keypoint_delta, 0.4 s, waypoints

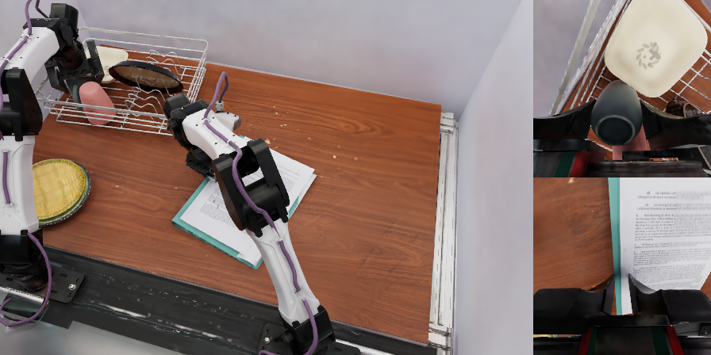R -138 899 645, 20 92 34, 87 -1 -49, 26. L -516 866 932, -19 88 44, 93 1 37, 83. Camera 945, 0 82 58, 100 0 0

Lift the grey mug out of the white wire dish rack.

R501499501500500500507498496 L500500500463499485538501515
